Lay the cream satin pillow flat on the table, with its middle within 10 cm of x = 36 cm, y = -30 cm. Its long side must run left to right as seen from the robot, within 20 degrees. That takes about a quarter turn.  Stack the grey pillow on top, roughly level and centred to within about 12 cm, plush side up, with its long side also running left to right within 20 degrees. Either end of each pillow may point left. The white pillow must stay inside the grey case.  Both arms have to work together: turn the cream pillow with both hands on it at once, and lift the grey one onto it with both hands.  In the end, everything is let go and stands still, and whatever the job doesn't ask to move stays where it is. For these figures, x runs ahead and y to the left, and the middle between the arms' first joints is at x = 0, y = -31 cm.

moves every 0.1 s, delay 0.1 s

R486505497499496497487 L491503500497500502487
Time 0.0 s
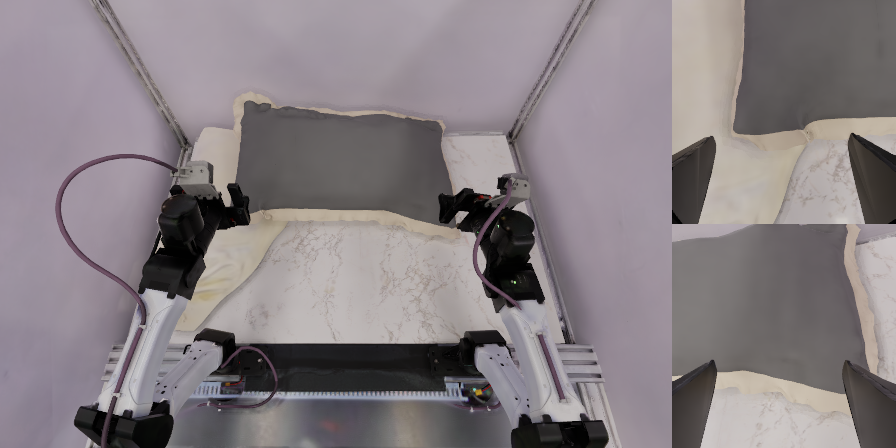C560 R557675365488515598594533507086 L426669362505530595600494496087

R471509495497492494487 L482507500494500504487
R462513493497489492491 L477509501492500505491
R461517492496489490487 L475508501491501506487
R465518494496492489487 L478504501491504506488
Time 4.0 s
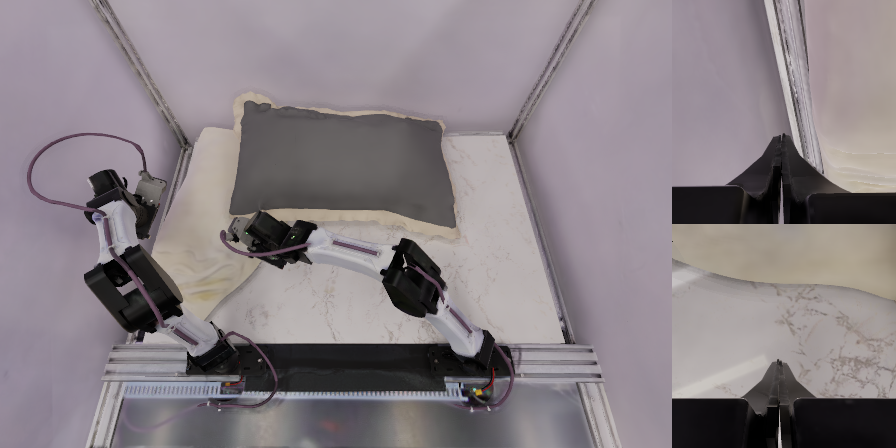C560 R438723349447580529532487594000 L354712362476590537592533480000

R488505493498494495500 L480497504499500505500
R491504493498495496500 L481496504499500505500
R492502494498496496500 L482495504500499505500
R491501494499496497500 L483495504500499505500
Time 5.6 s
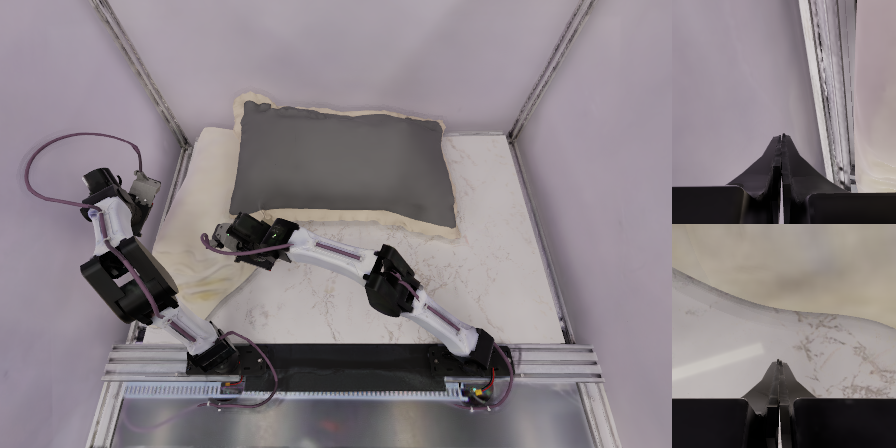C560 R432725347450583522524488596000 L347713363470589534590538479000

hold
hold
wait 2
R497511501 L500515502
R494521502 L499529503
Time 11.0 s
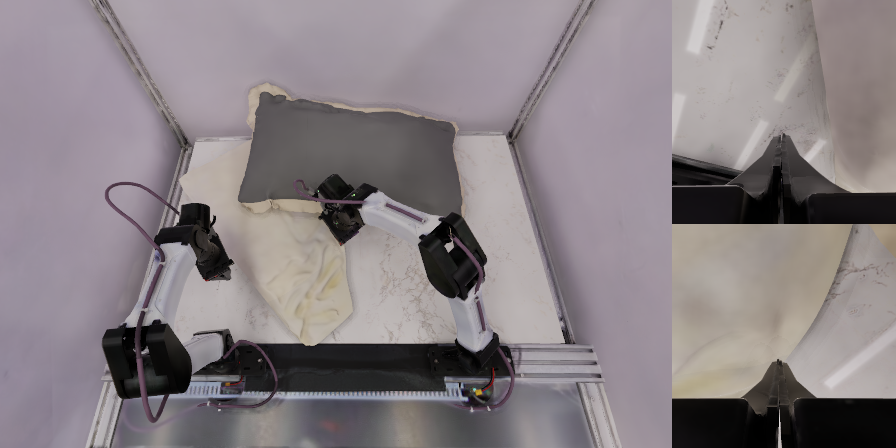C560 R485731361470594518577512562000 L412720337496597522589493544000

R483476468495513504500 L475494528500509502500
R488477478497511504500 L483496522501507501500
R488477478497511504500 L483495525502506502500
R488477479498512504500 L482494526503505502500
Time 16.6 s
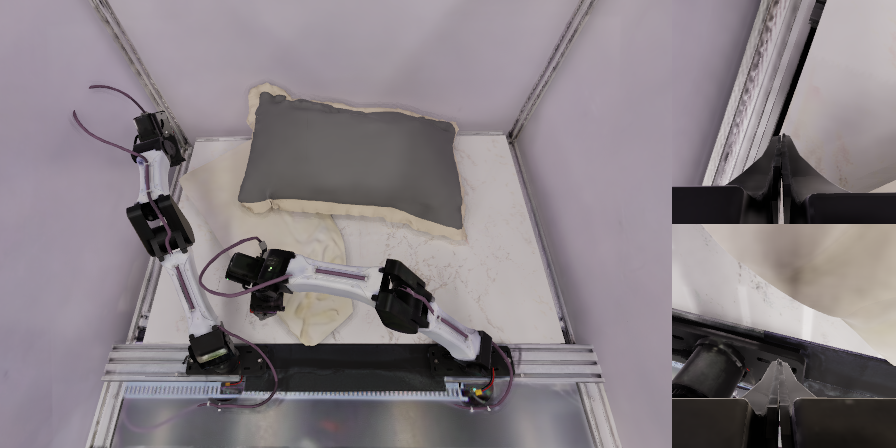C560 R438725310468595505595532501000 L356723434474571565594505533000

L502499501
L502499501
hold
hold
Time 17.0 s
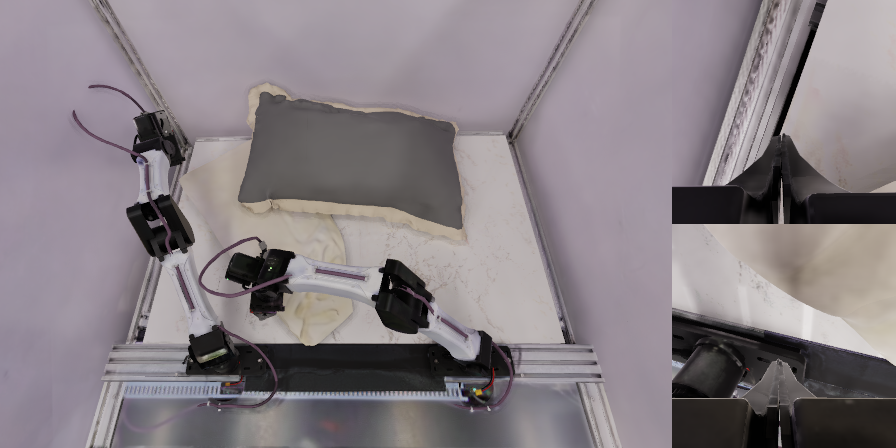C560 R438725310468595505595532501000 L356723434473571565594505533000

hold
L501502499
L501502499
L500503499
R498508502 L507513500497501499500
R496515504 L513524502495502498500
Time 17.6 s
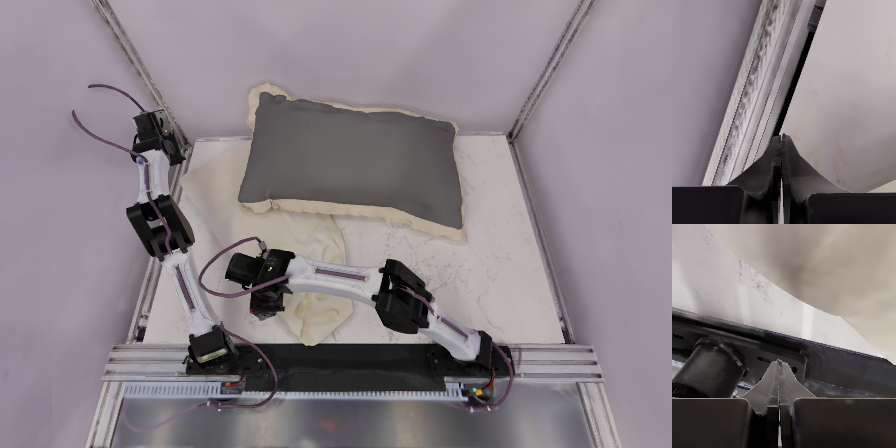C560 R438725310468595505595532501000 L356723435474571566594504533000

R494522506500500499500 L518532503494503497500
R492525507 L523537503492504497500
R490525509 L524536502492504496500
R489521511501500501500 L523533502492503497500
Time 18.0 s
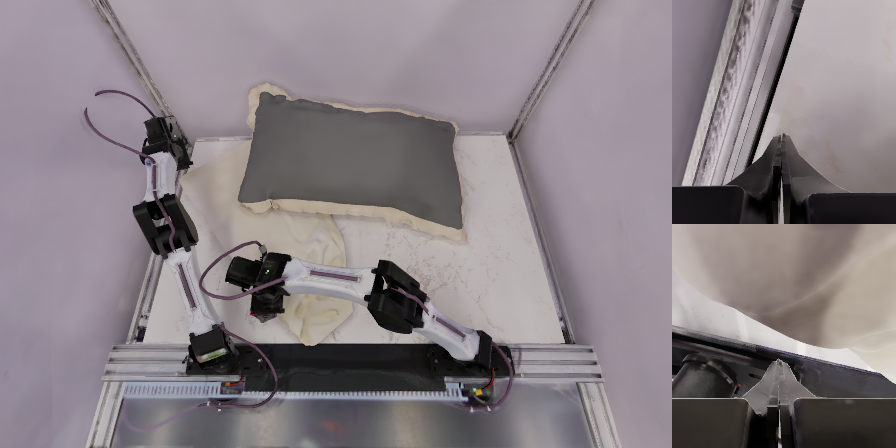C560 R437733310472596504596528501000 L362734436478575562595504529000

R501511509501500498500 L521522486489501495500
R514503505500499494500 L520512469486499494500
R521502502499499492500 L516504464486498494500
R531501500498499488500 L517499455484498493500
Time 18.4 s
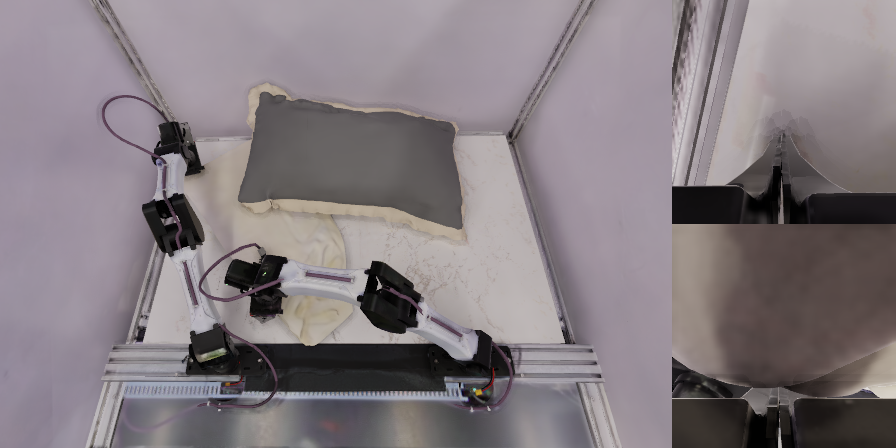C560 R437736311474596504596526501000 L368742434482582555596502528000

R538500499497500485500 L519491449482498493500
R536499500497500486500 L518491449482498493500
R538497497497500489500 L519490446481497493500
R538496495497500492500 L519490445481497493500
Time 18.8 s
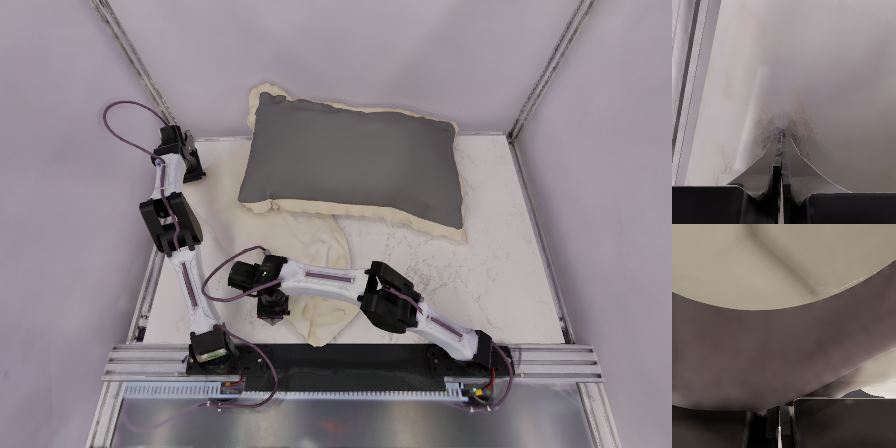C560 R444737310484599503599516502000 L370742426485587547595501530000

R542496493498500494500 L521490440480497492500
R543497492498500495500 L522489438480496492500
R543497492498501498500 L524489436479495491500
R543497491 L526487435479494491500
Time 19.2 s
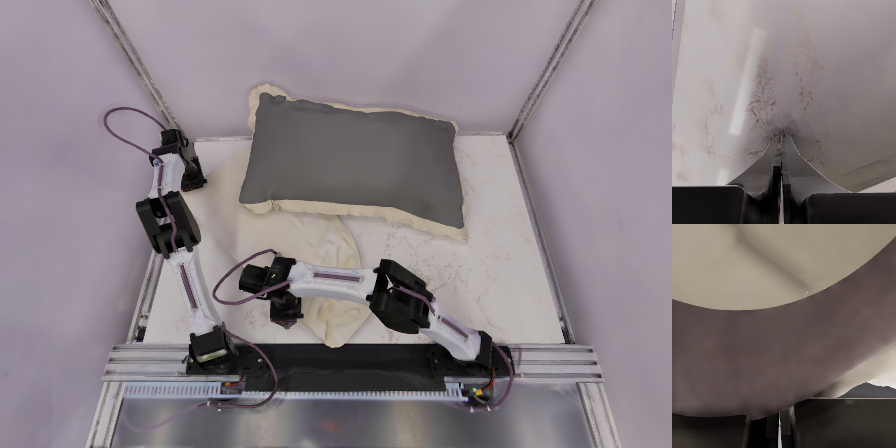C560 R456737307490600502600510502000 L374742414489594533594499533000

R545497491 L528487433479493491500
R531497494 L523486446483494493500
R532496496 L523485448488493494500
R535497496 L522485450493493496500
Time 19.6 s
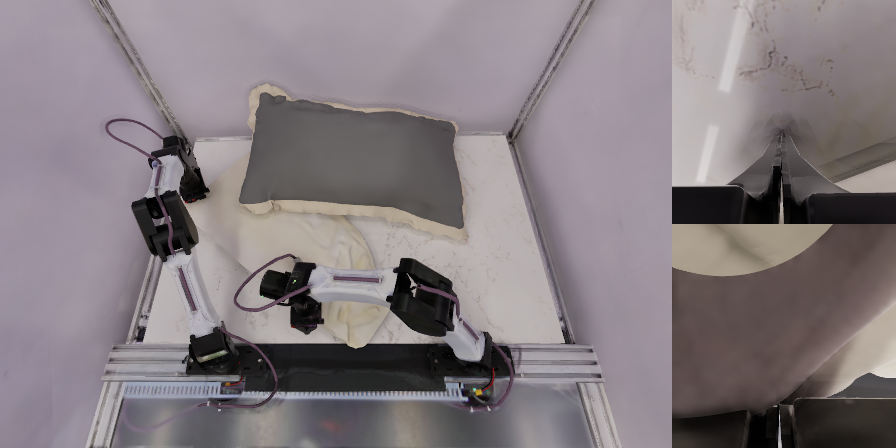C560 R467737304492600502600508502000 L379742402493598520592498539000

R542497495 L523485448495492496500
R547496497 L524484449496492497500
R545497498 L523485456499491497500
R544497499 L522488460500492498500
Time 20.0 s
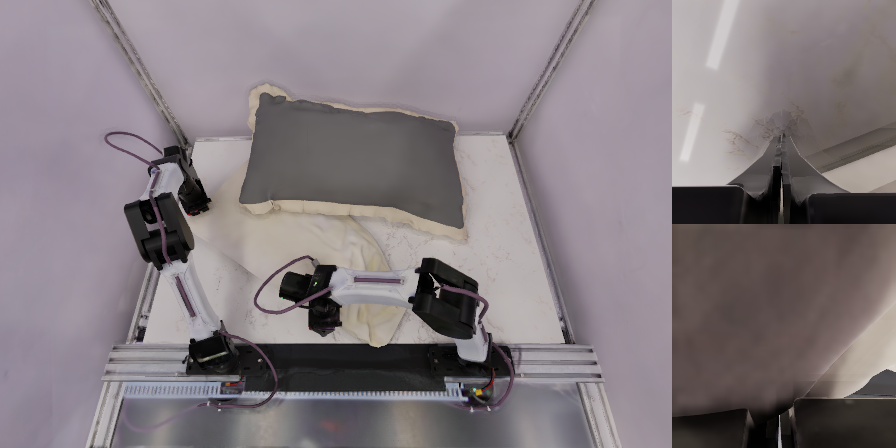C560 R479736303492600502600508501000 L384741389495599515589497546000

R546497500 L524490459500491498500
R547497501500499502500 L525491459500491497500
R547498501 L524492460500491497500
R548498503 L526493459499491497500
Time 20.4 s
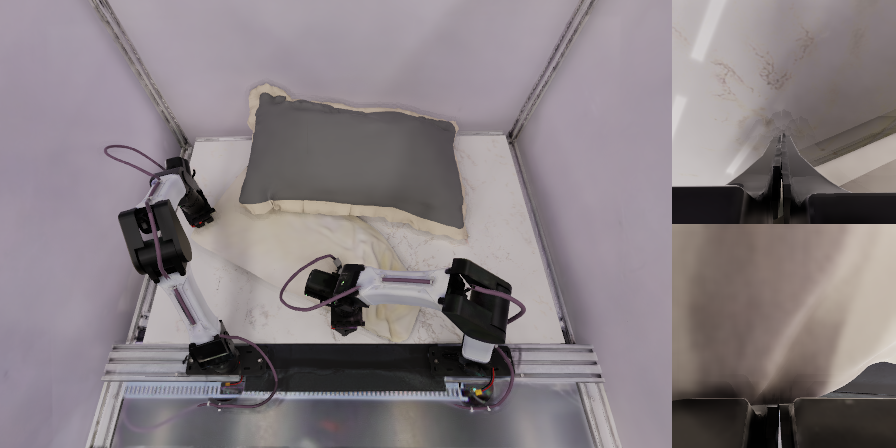C560 R493736303492600502600508500000 L390740379495599516584495554000

R548498505 L527494459499490497500
R547499506 L527494460499490497500
R548499506500498501500 L529495458499490496500
R548500507 L529496459499490496500
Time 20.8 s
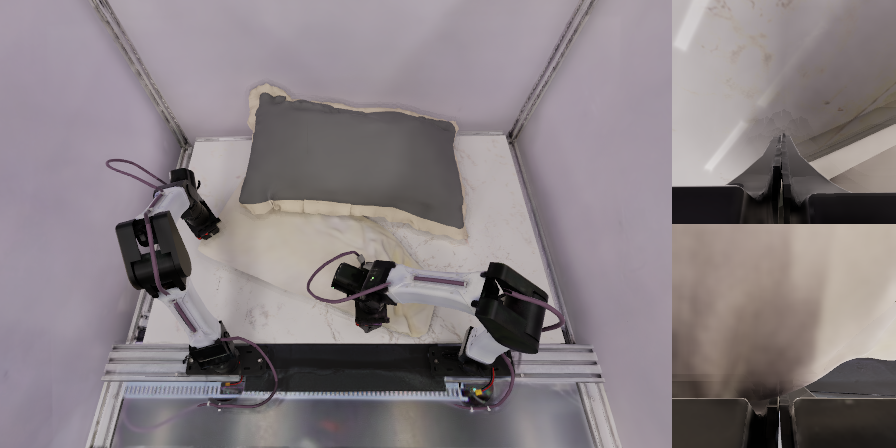C560 R507735306492600503600508498000 L396739370495598517579493561000

R548501507500497500500 L529497459499490496500
R549502509501497500500 L530497459498490496500
R551503509501496499500 L531498459498489495500
R552504508500496498500 L531498459498489495500
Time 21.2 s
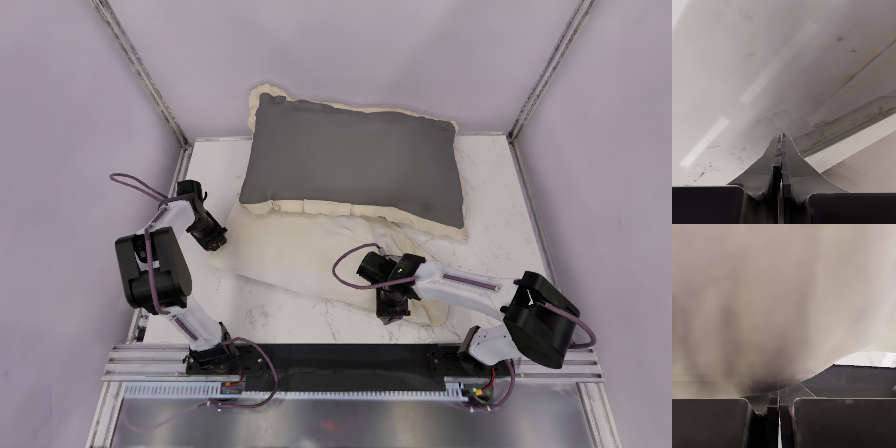C560 R519734311490599506599510497000 L403738361496598518572491568000

R552504509500495497500 L532499459498489495500
R551504510500495497500 L533500459498489494500
R548505509499494497500 L532501461497489494500
R537505504499494497500 L525502468497491495500
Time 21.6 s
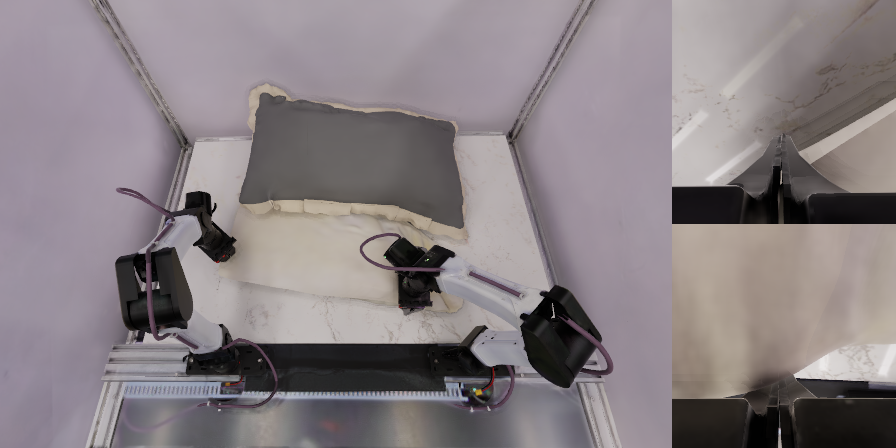C560 R533734317491599509600509496000 L412737352497598519565487575000

R531506501499494498500 L522502471496492495500
R526506500499494498500 L520503472496493496500
R526505501499496498500 L519504471496494496500
R523505501499497498500 L518504472495495496500
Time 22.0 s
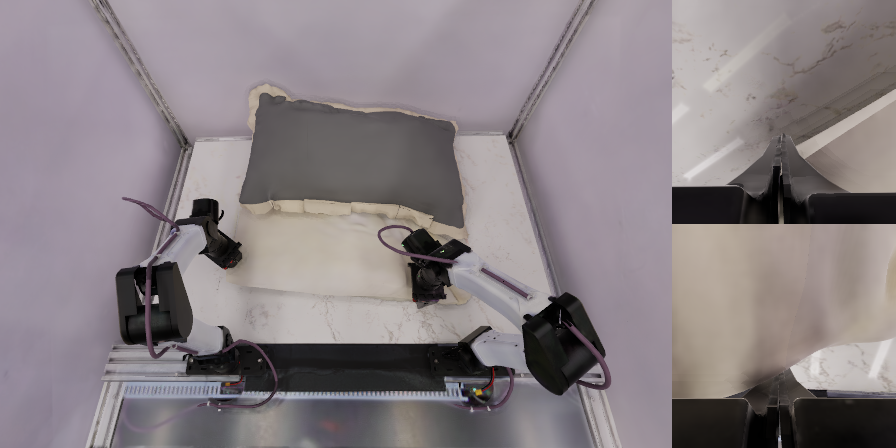C560 R540734321493599509600507498000 L417736349498598520560485579000

R519505499499496499500 L515504474495495496500
R516505498499496499500 L513504475495496497500
R515504498499497499500 L512504474495497497500
R514504498 L512504474495498497500
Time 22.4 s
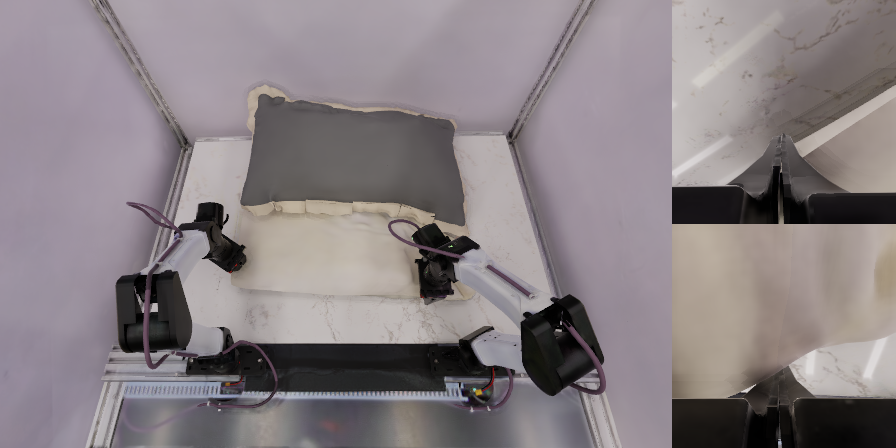C560 R544734323494599509600506500000 L419736347499598520556484581000

R513504498 L511505475494498497500
R512504498 L511505475494498497500
R509504497 L509505476494499497500
R506504495 L508505476494500498500
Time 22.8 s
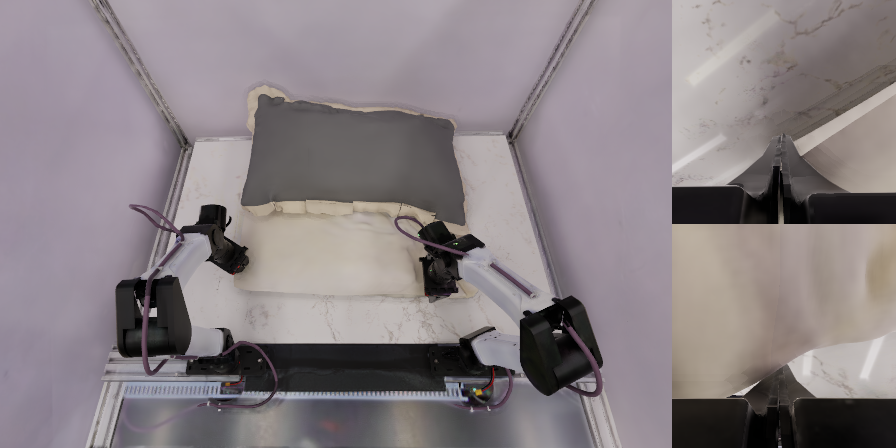C560 R547734324495599509600505500000 L421736346500598521554483582000

R504504494 L506505477494500498500
R503504494 L505505478494500498500
R503504494 L505505478494500498500
R503504494 L505505478494501498500
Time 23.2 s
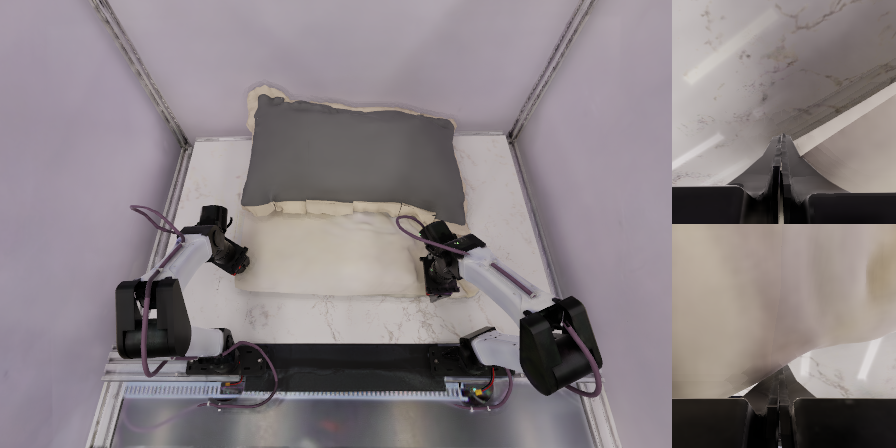C560 R547734324495599509600505501000 L421736346500598521553483583000

R503504494 L505505480494501498500
R502504495 L504504484495501499500
R501502496 L503503489496501499500
L501502494
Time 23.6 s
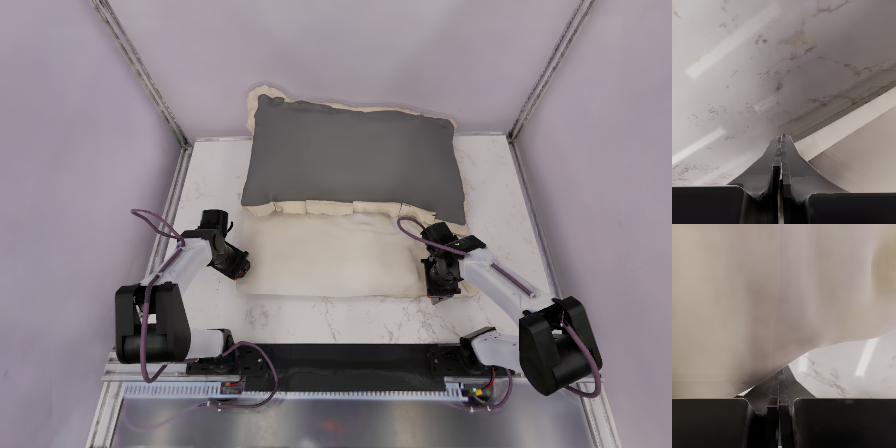C560 R548735322496600507600504501000 L422737342501598517553485583000

L500501498
hold
L499500502
L498500502
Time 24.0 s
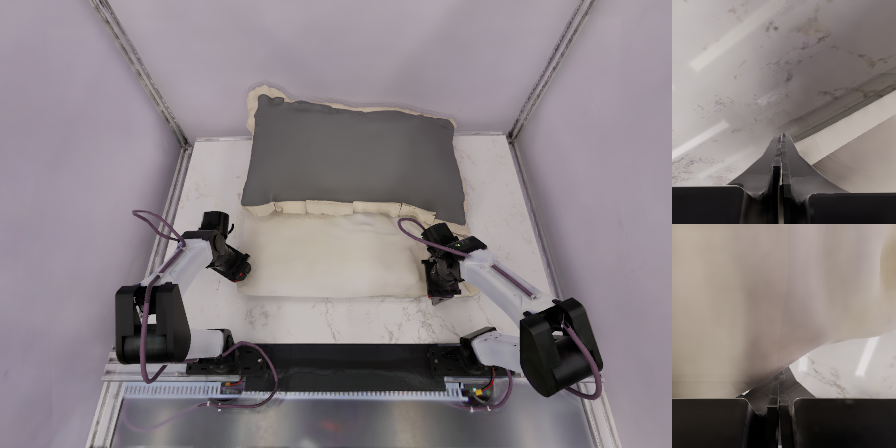C560 R548735322495600508600505502000 L423737341502599516553486583000

L498500502
L498500502
L498500501
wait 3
R504483499503503504500 L490490502504501497500
R508466497505506509500 L482480504508502494500
R513454500507508514500 L476471508512503491500
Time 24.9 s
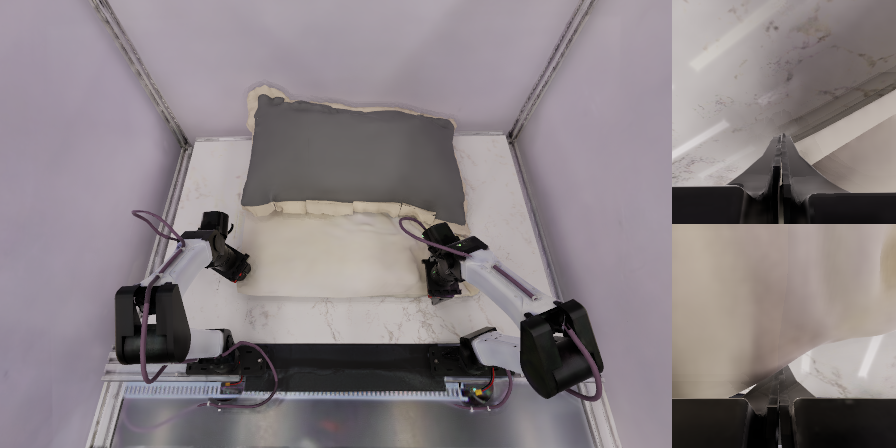C560 R549733322492599510600508498000 L421736340504598517553483583000

R515449503507507516500 L475467513515505491500
R516457514505505516514 L481468521516507490514
R516467521504503516509 L485468531518508490509
R511478520503500514508 L490472531516507492508
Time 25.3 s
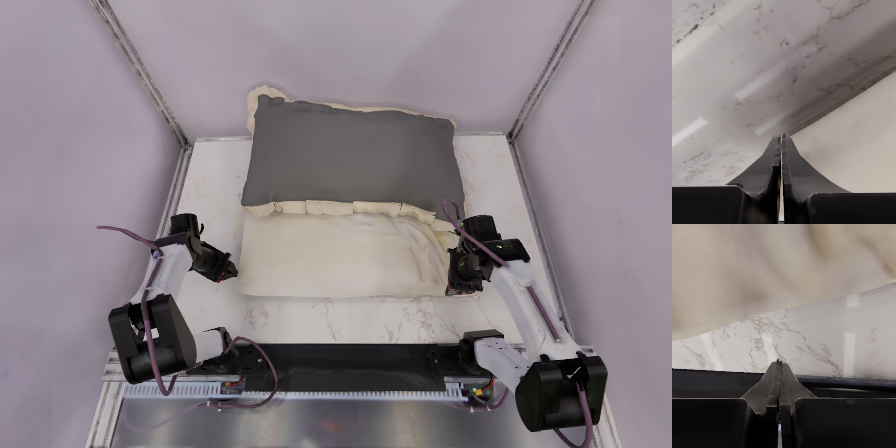C560 R557719326481596521596523485010 L414729342514595528550469581011

R510484526504499514505 L491475534516507493505
R511486532505499514507 L491478536515506493507
R513486538507500514506 L489478539516505493506
R516485544509502514509 L487476543518505493509
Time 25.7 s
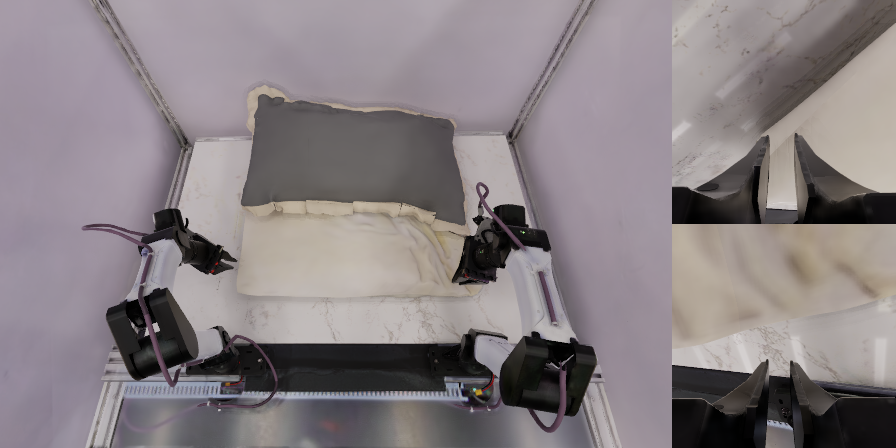C560 R562717333470593523592534480015 L413725348524591535549458576016

R516484547511502515509 L487475545519505493508
R516483548512502514506 L487475544519504493506
R518484550512503514509 L486474544519504493509
R518484550512503514508 L486474544519504493508
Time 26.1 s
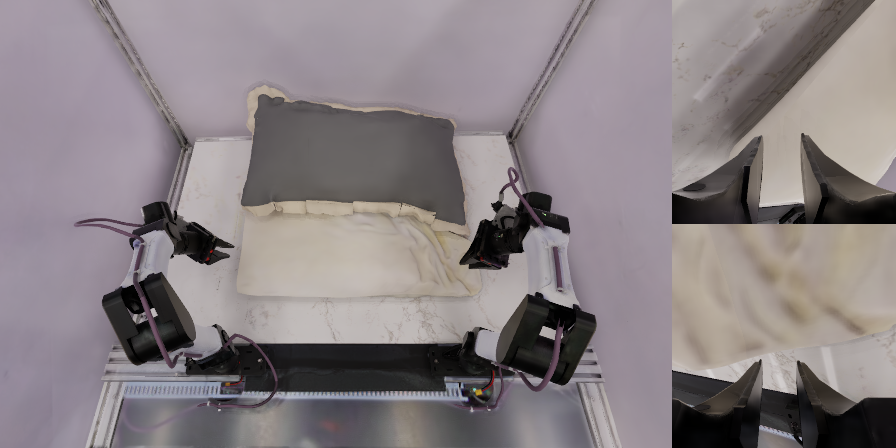C560 R569714344461587530585546476025 L411721356532584543546446570026

R518484549512503514507 L486474543519504493506
R518485551512504515509 L487474545520504493508
R517486552512504515509 L488474545520504492508
R516486550512504515506 L488475544520504493506
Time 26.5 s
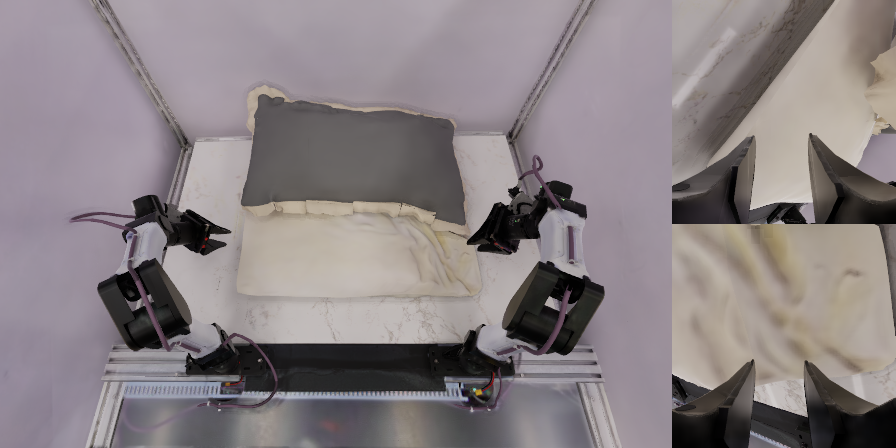C560 R576712356453579538577558474038 L409717364540576551542435564039

R514489552512505515510 L490475546521503493510
R513492553512507516510 L493476547521503492510
R511494553512507516507 L494476547521503492507
R511496555512508517510 L496475550521502491510
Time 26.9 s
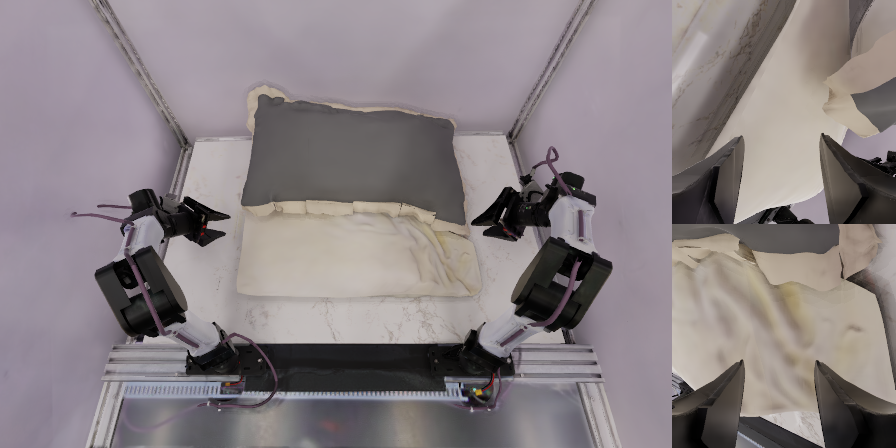C560 R580713368446570547568569474048 L408715373547566558538425554049

R511496557512508517510 L498475551521502491509
R511495558512508516508 L500474550521502491507
R512495559513508516510 L501474551522503491510
R512495559513509517510 L503473552522503491509
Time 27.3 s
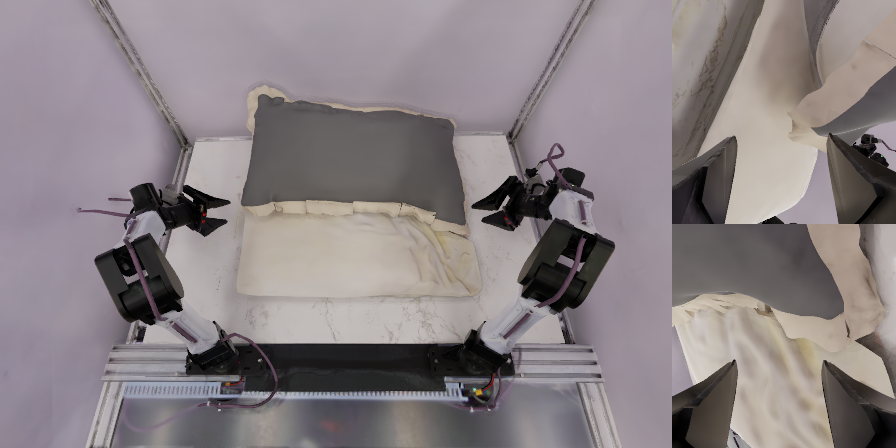C560 R583716381442560555555579472059 L408714383552555565530416546061

R512495558513508517507 L502473551522503491507
R513495559513508517510 L502471551522503491510
R513494559513508516510 L501470549522503491509
R512492556513507515507 L501470547522503492507
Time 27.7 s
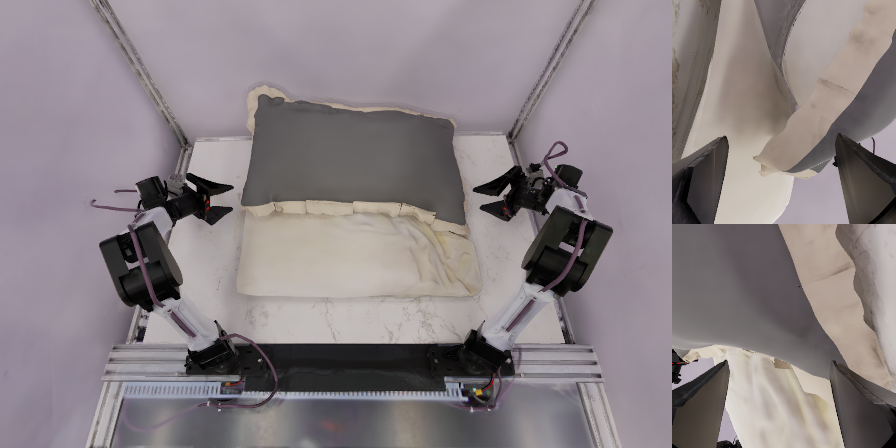C560 R587719395441548565540587472075 L410712394558541570522409535077

R509489543512505511500 L500472537519503494500
R507488538511504510510 L500473533518503496509
R505487534511502509510 L500473529517503496509
R504489533510502508507 L500475528516503497507
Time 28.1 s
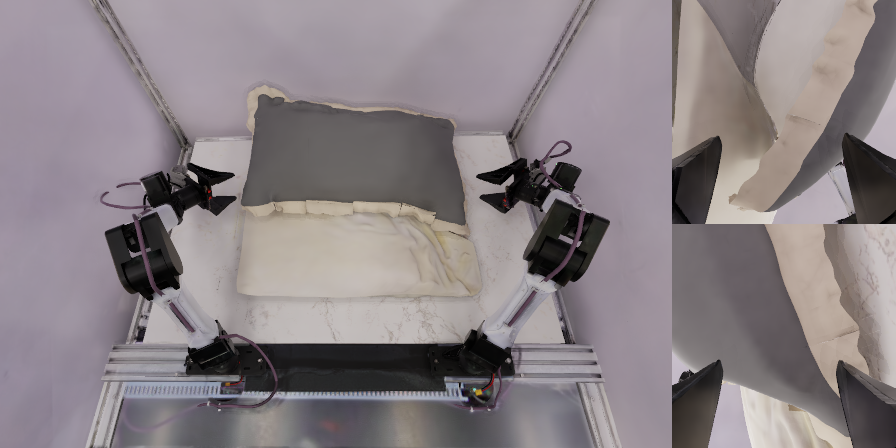C560 R591719404442538572529592475084 L410710402560531574516405526085

R502492530509501507500 L500478525514503497500
R500492525508500506500 L500479522513503498500
R499491523508499505500 L499479520513502499500
R499491521508499504500 L499480518512502499500
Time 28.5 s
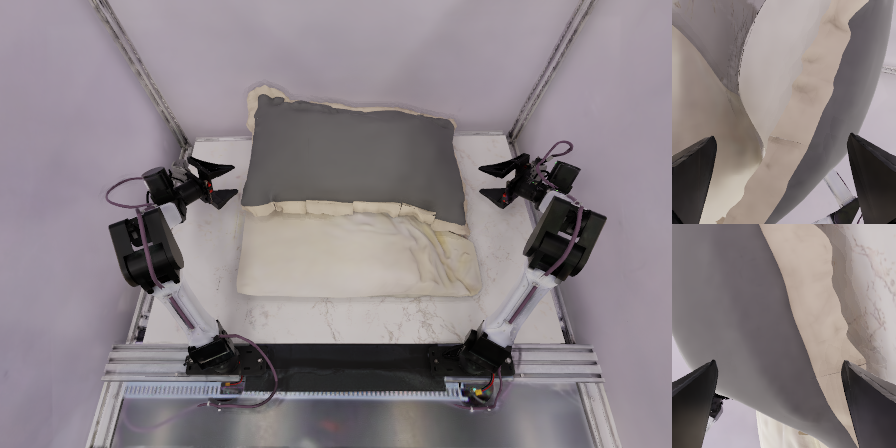C560 R593720410443533575523594476084 L411709406562524574512403521086

R499492519507499504500 L500481517512502500500
R498493518507498504500 L500482517511502500500
R498493517506498503500 L499483516511502500500
R497493515506497502500 L499483514510502500500
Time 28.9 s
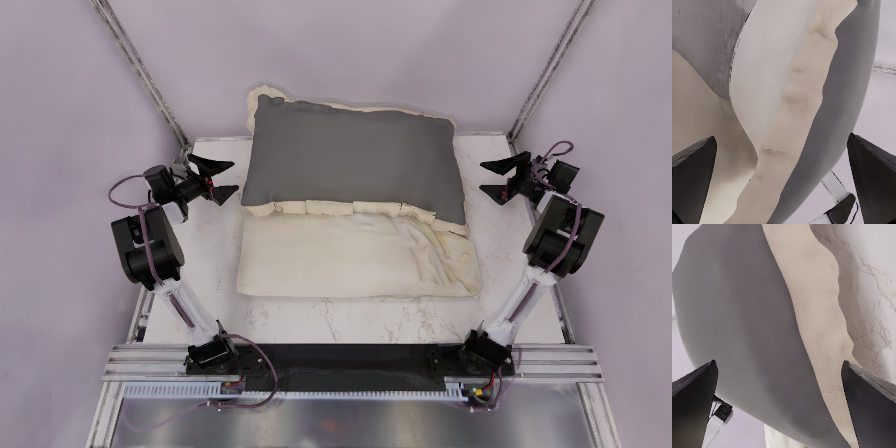C560 R594720413443529577519596478084 L411708408563521575511402518086

R496492511506497501500 L498485511509502501500
R495492510505497500500 L498485510509502501500
R495493508505497500500 L498485509508502502500
R495494508505497500500 L498486509508502502500
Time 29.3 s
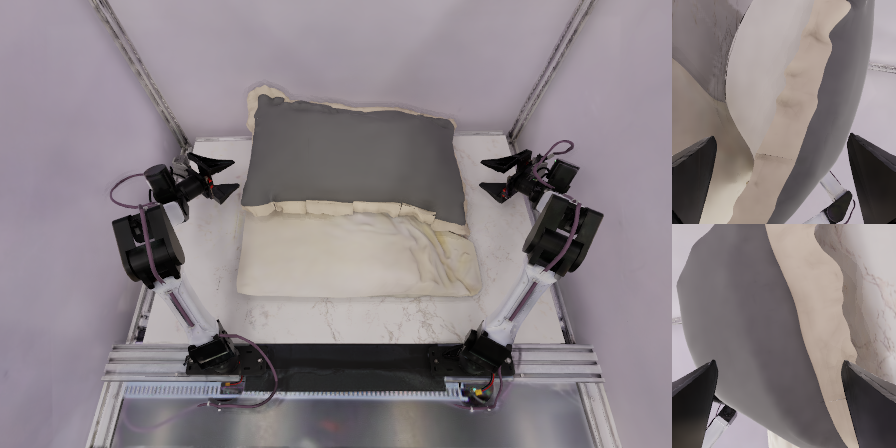C560 R594720414443528577518596479084 L411707409563519575510402516086

R495494508505497500500 L499488508507501502500
R496495507504497500500 L500493505505501501500
R497497504503498500500 L501498502
R499498501
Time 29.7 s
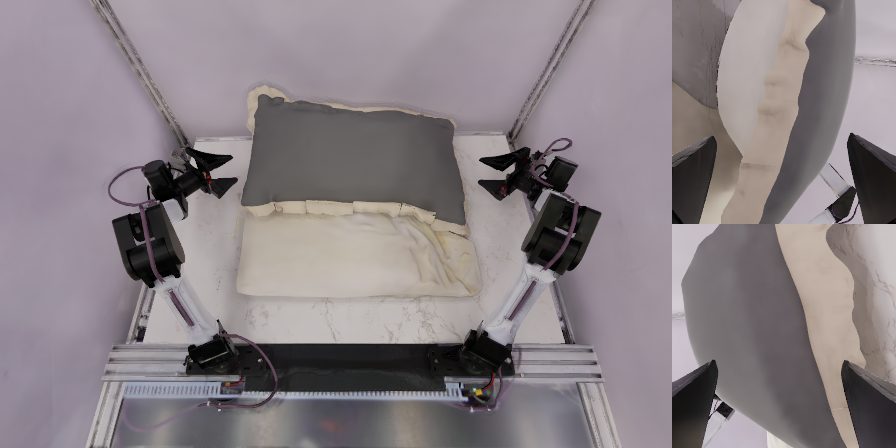C560 R593718416441525577519597483084 L411704411564515575511401510086

hold
hold
R501502499
R501502499
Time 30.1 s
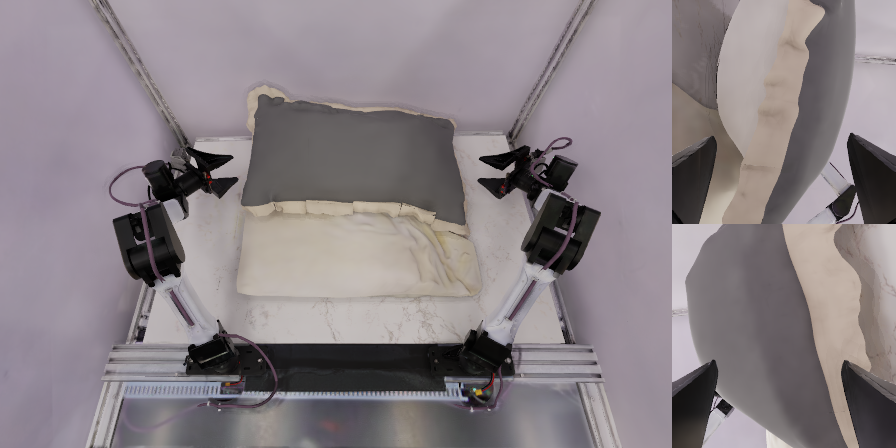C560 R592718416441524577519597484084 L411704411564515575511401510086

R501502499
R501502499
R501502499
R501502499
R501502499
R497514505498497501500 L507499507
R494526510498495501500 L516498514
R491537515498492502500 L523497521
R486540516498490501500 L525499525
R480526517499491501500 L520502525499497500500
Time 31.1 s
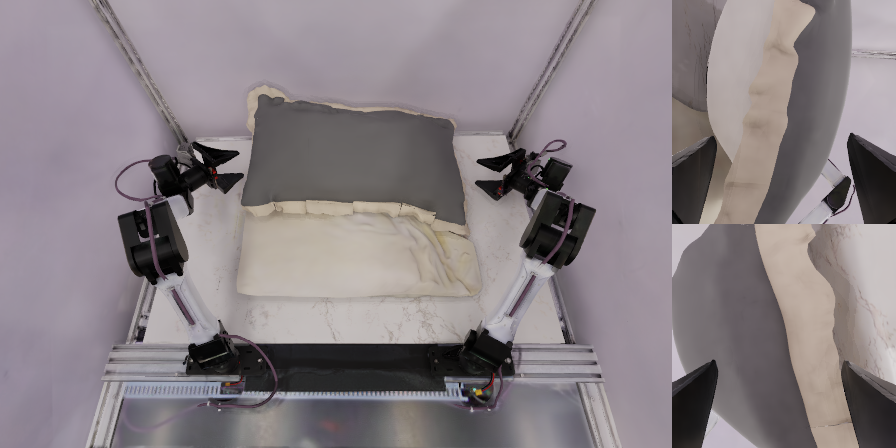C560 R592728420437525574517597482084 L418702415567514573512401508086

R476510518501493499500 L515504525499495500500
R474497518502496499500 L513505525499495500500
R473495520502497499500 L513505525499495501500
R476494522 L512503524500495501500
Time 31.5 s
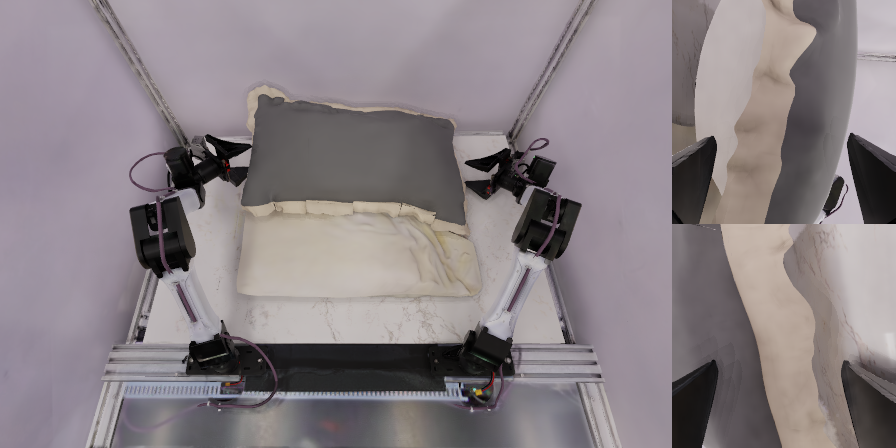C560 R584731425432525569518597483084 L425703422567514573511401509086

R480493523 L512502522500496501500
R483489523 L510503521499496500500
R484486524501503498500 L509504521498496500500
R489488519502503498460 L505505516498495500460
